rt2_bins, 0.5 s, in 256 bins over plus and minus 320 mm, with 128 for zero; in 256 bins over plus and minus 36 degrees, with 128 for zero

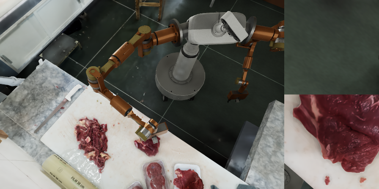R 775 -394 63, 4 3 -100, 27 -96 -2, 84. L 378 462 -520, 24 -1 -97, 0 -100 1, 84. Base. Head -47 40. Camera 946 -462 1141, -38 2 -93, 4 100 0

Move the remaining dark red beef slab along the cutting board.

0 105 114 123 122 136 107 0 128 128 128 128 128 128 0 128 128 127 128 128
